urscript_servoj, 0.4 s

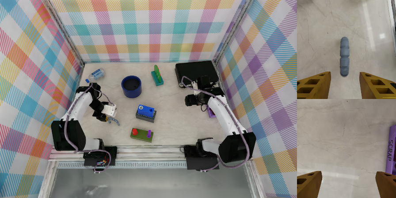R joints 8 70 60 -58 0 0, 269 -271 169, 37 4 -93, 13 -99 1, 69. L joints 0 78 58 -75 16 106, 196 260 125, -11 -28 -95, -96 26 3, 37. Camera -172 1 967, 50 1 -87, -1 -100 -1
servoj([0.1330, 1.2144, 1.0402, -1.0129, 0.0049, -0.0005]) # right
rq_move(66) # right
servoj([-0.0014, 1.3695, 1.0171, -1.3174, 0.2793, 1.8423]) # left
rq_move(154) # left

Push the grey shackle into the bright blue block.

rq_move(64) # right
servoj([0.0102, 1.3429, 0.9961, -1.3098, 0.3223, 1.8580]) # left
